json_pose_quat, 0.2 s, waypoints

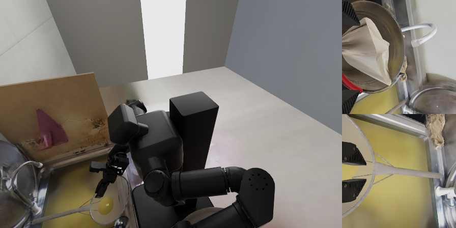R 299 -43 352, 62 13 -77, 2 -99 -15, 26. L 265 345 532, 78 -20 -60, -26 -97 -2, 108. Camera 69 500 1267, -29 -73 -62, -93 37 0
{"right": {"position": [0.299, -0.043, 0.352], "rotation": [0.074, -0.941, 0.016, -0.331], "gripper": 0.026}, "left": {"position": [0.265, 0.345, 0.532], "rotation": [0.050, 0.886, -0.120, 0.445], "gripper": 0.108}}

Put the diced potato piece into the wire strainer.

{"right": {"position": [0.307, -0.078, 0.383], "rotation": [0.075, -0.924, 0.040, -0.373]}}
